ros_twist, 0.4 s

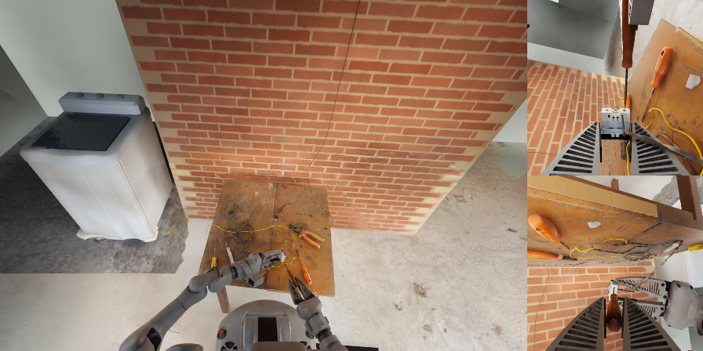R 376 -113 145, 91 36 -22, -35 93 7, 23. L 503 -53 135, 47 -84 -29, -30 15 -94, 39. Camera -93 46 1293, 70 -2 -71, -1 -100 2

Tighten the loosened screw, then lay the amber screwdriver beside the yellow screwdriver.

right_twist: {linear: {x: 0.000, y: 0.000, z: 0.000}, angular: {x: 0.00, y: 0.00, z: 0.00}}
right_gripper: {position: 0.013}
left_twist: {linear: {x: 0.008, y: 0.002, z: -0.004}, angular: {x: 0.00, y: 0.00, z: -0.01}}
left_gripper: {position: 0.029}
